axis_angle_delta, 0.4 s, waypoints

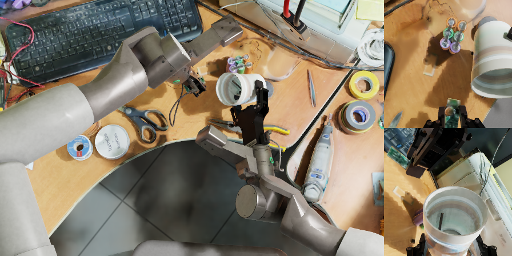R 513 -40 84, 96 13 -24, 27 -58 77, 64. L 526 75 108, 19 -25 -95, -78 -62 1, 20. Camera 115 57 1264, 26 2 -97, 7 -100 0

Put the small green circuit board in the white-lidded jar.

right gripper: 2.4
left position: -3.8 -3.1 5.1; rotation: -0.09 -0.11 -0.99 14.0; gripper: 0.0
